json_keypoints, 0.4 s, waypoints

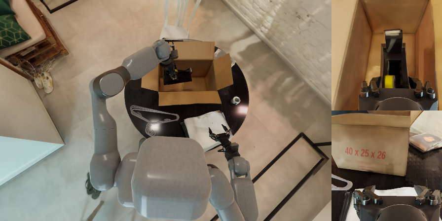R 297 -338 199, 79 21 -57, 26 -96 0, 89. L 611 -66 294, 7 -36 -93, -99 -14 -2, 64. Camera 63 -25 1251, 30 2 -95, 5 -100 0
{"right": {"points": [202.2, -363.6, 268.1, 282.8, -285.3, 199.1, 311.5, -390.9, 199.6]}, "left": {"points": [602.2, -22.0, 405.0, 568.9, -71.7, 292.7, 652.4, -59.7, 294.4]}}

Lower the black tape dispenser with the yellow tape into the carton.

{"left": {"points": [588.1, -44.4, 240.6, 576.7, -90.4, 128.3, 618.6, -81.6, 128.6]}}
